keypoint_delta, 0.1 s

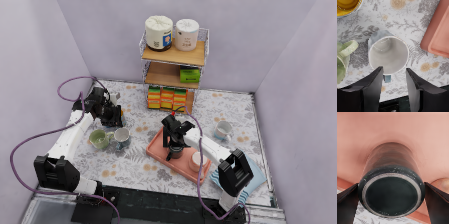R 64 874 388, -1 93 37, 100 0 1, 86. L -230 779 451, 31 88 37, 95 -26 -18, 34. Camera 968, 2 83 56, 100 -3 0

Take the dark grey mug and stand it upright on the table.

R524463499483483500444511499 L499503499565448485575489481
